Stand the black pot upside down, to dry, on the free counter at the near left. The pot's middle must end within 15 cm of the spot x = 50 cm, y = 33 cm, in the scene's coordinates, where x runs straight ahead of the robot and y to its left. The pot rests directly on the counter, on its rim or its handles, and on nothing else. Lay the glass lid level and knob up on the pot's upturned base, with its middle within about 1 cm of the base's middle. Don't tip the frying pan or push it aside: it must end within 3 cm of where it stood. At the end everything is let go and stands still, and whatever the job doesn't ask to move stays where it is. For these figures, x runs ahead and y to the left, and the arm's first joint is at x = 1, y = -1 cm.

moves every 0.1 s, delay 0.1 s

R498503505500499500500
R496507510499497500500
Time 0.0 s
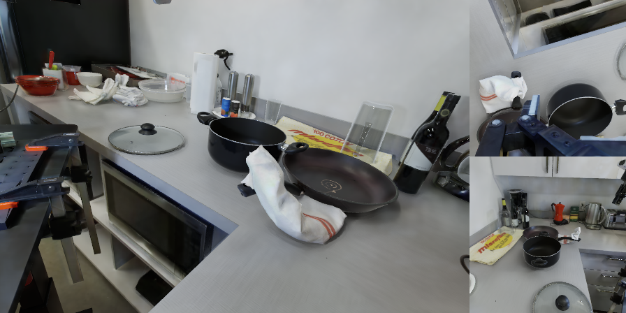C526 R472494345512596526435488575088e348404315

R493515521498494500500
R490521531497491499500
R492519529497492499500
R492522531497491499500
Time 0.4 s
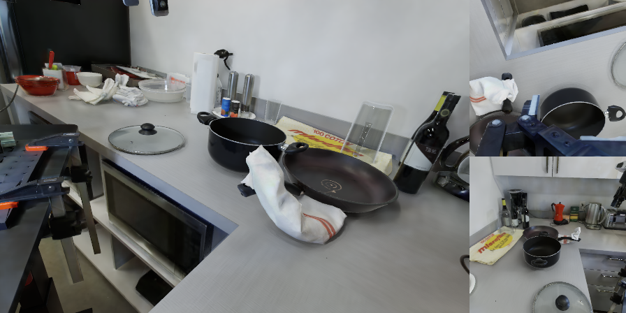C526 R470498351509596525431488571088e349404315

R492523532496491499500
R491526536496490498500
R494521528497492498500
R494522529497492499500
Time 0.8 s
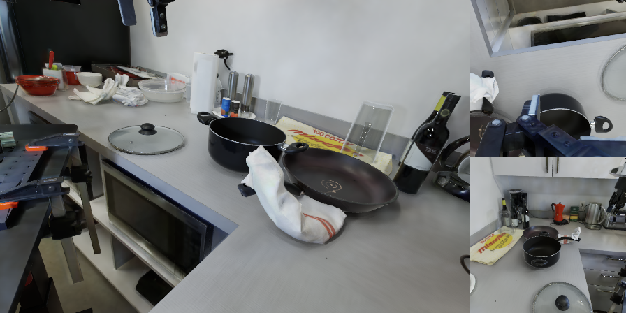C526 R466505360507597522424491564088e352403314

R493523531497492499500
R492526536497491499500
R494521530497493499500
R493523532497493500500
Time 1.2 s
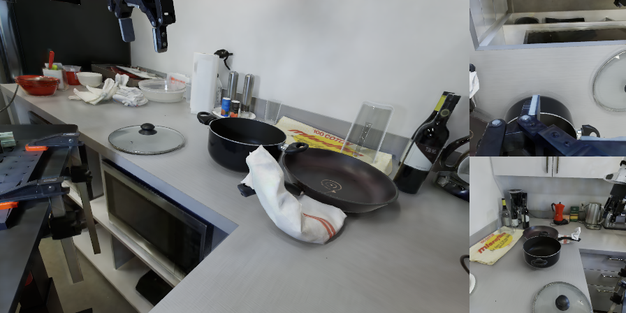C526 R463511369506598520418493557088e356401315

R493524534497493500500
R491526539497492500500
R493522532498494500500
R493523532498494500500
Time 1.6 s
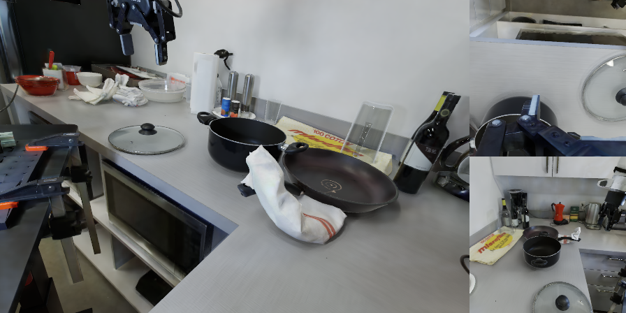C526 R459517378504599517413495549088e363399318

R493524534498493500500
R491527538497492499500
R493522532498494500500
R492524533498493500500
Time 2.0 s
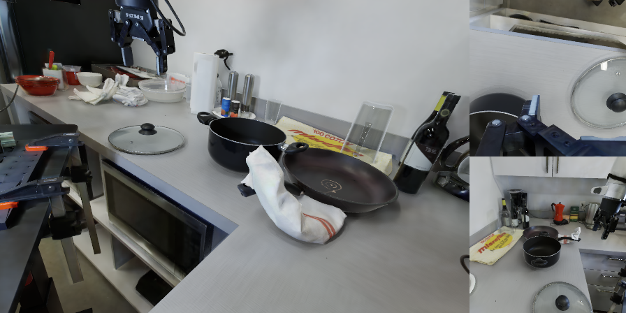C526 R456524387503599514409497541088e370397323

R493525535498493500500
R492527540497491500500
R496521533497493500500
R497523535497493500500
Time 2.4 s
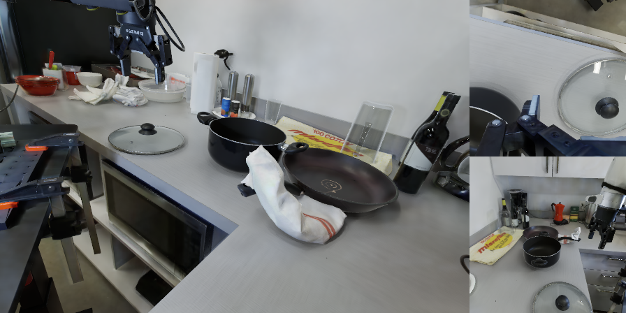C526 R451530395502599512406498533088e377395330

R497524537497493500500
R495527542497492500500
R497522535498493500500
R496524537497493500500
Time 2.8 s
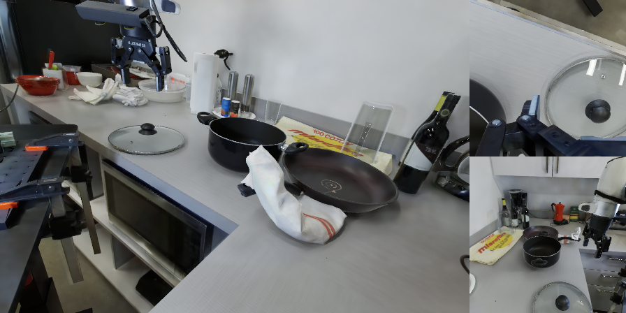C526 R448537404501600509403499524088e384395339

R496525539497492500500
R494528543497491500500
R496523537498494500500
R496526538498494500500
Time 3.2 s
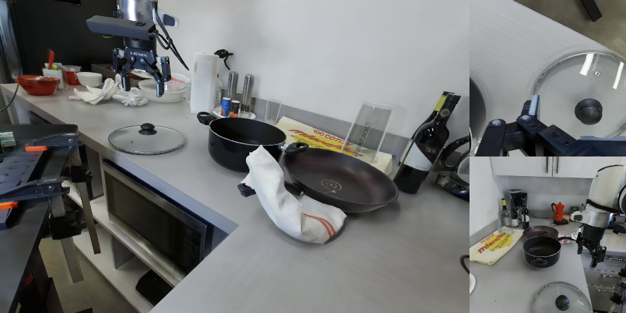C526 R445543413500600505401499515088e390396349

R496527539498494500500
R494530543498493500500
R495524536498494500500
R495528536498495499500
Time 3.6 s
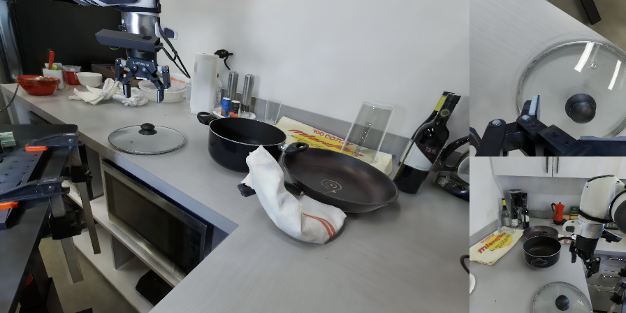C526 R442550422499600502400499507088e395399359

R496531537499496499500
R496533538499496499500
R497528532499497499500
R499527529
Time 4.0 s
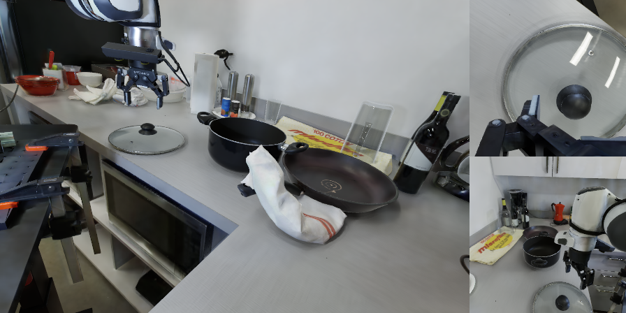C526 R439557430499600501400499501088e399403369

R500524525
R501522523
R501519521
R501517519
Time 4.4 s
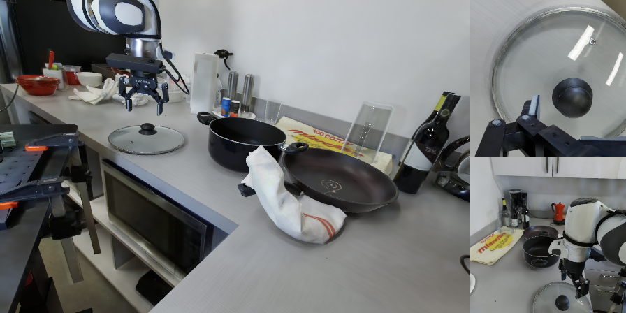C526 R437563435499600500400499500088e402408376

R501513517
R501511515
R501510514
R501510514
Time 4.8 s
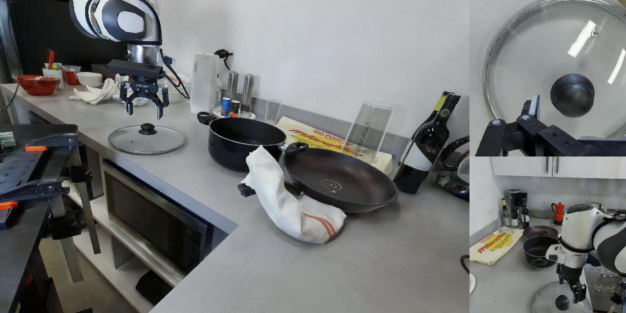C526 R437567438499600499400499500088e403410380

R501510514
R501508513
R502506511
R502504509
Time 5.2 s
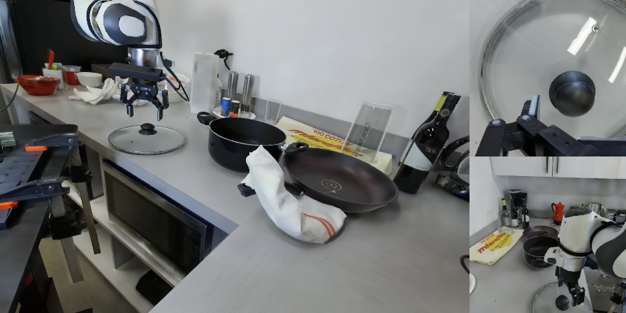C526 R436569439499600499400499500088e403412382

R503503508
R503502508
R503502508
R502502507
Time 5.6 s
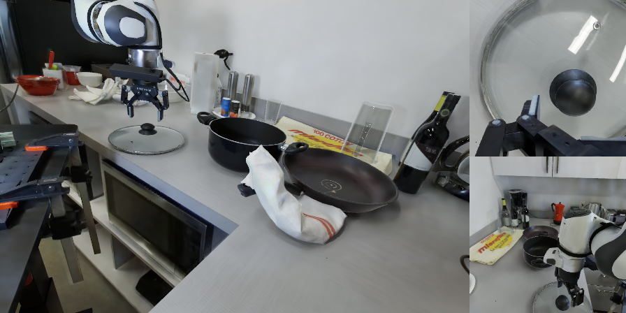C526 R437570440499600500400499500088e404412383

R501502504
R500501502
hold
hold
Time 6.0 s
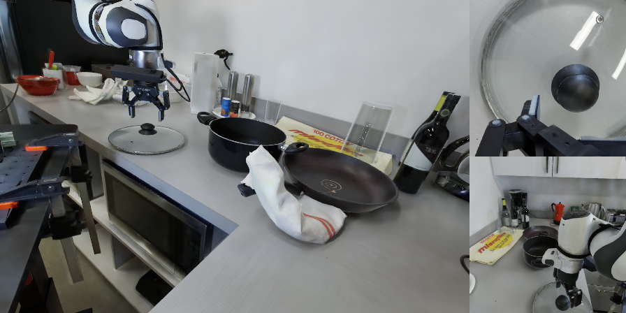C526 R437570442500600500400500501088e404413384

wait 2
R501507500
R501516500
R502523500
R502528500
R502522500499499500487
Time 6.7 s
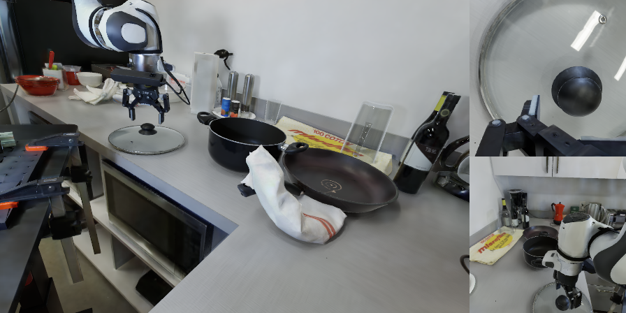C526 R437573442500600500400500501088e405415386

R502515501500499500487
R502507501500499500480
R502502501500499500490
R502500501500500500485
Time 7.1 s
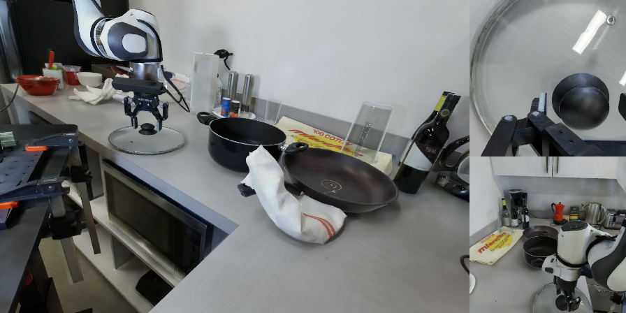C526 R437578442500600500400500500070e407418389

R502500500500500500494
R501500500500500500460
R501500499500500501460
R501501499500500501460
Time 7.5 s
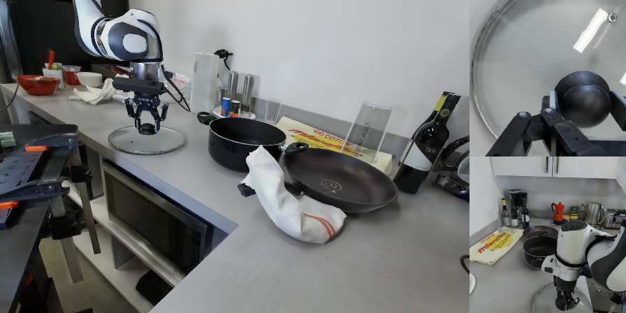C526 R437578442500600500400500500052e407418389

R501501499500500501460
R501501499500500501460
R501501499500500500460
R500501498
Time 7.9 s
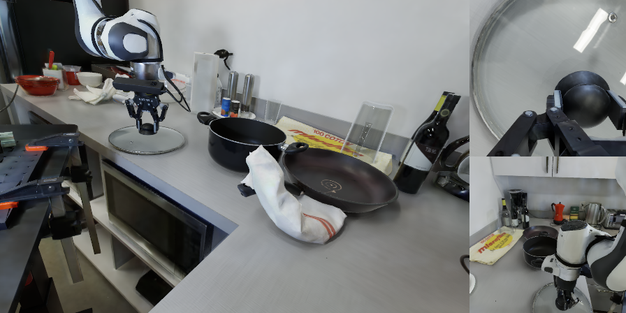C526 R437578442500600500400500501048e407418389

R500501499
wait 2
R498496499
R497492500
R487485504
R478479509
R465478515
R454477520
R453477520
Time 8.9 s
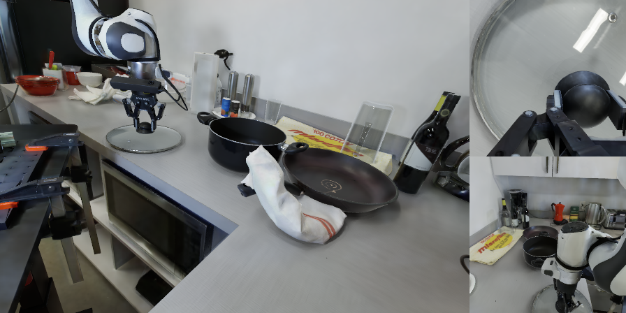C526 R433578445500600500400500499048e405418390

R454479519
R460481515
R466483512
R473483510
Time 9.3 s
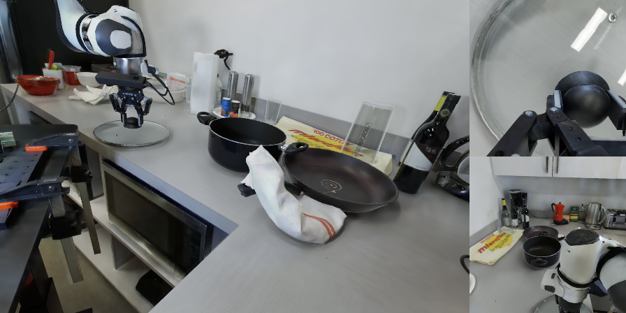C526 R420577451500600500400500498048e399418392

R479487508
R484490507
R488492506
R490494505
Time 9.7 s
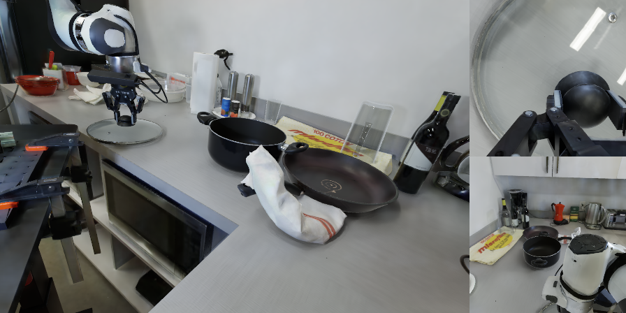C526 R414577453500600500400500498048e396418393

R490496506
R492495506
R493496508
R493499507
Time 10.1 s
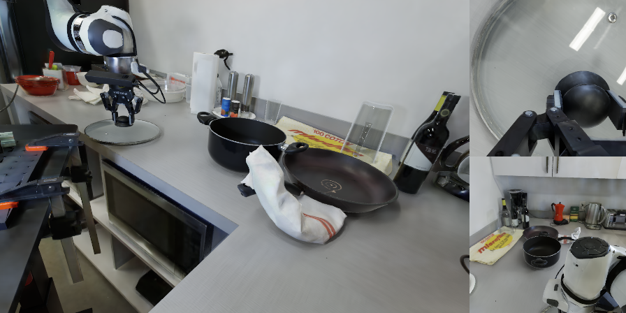C526 R412578453500600500400500498048e395419394

R494500506
R494500506
R495499505
R495499505
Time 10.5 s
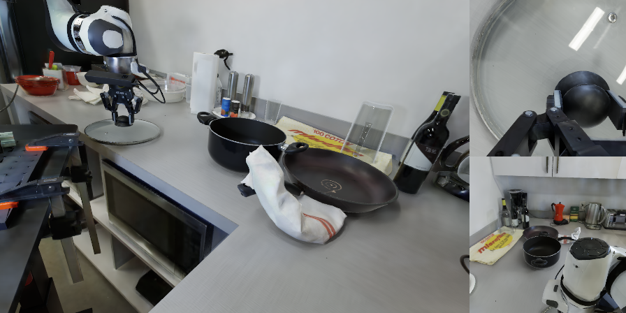C526 R412578453500600500400500499048e395419394

R495499504
R495499504
R495499503
R497499502
hold
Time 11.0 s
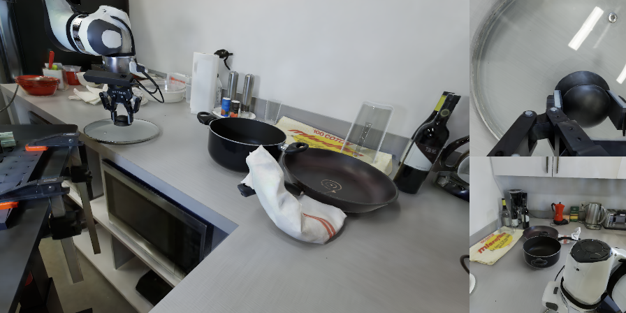C526 R411578454500600500400500499048e394419395

R502499499
R503499499
R503499499
R503499499
R502499499
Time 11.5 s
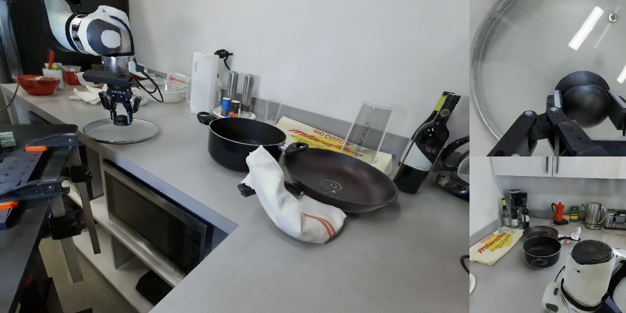C526 R410578455500600500400500500048e393419395

hold
hold
hold
R500499499500499501540
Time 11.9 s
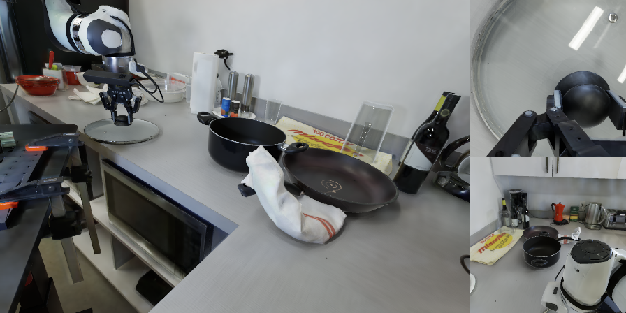C526 R411578455500600500400500501048e393419395

R499499499500499501540
R499498499500499501540
R499497499500499501532
R499488499500499501523
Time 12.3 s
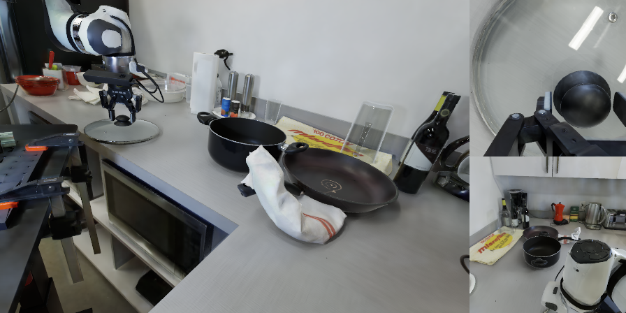C526 R411578455500600500400500501070e393419395

R499479499500499501514
R505464497500498501505
R510452494500496500500
R524447488501493500500
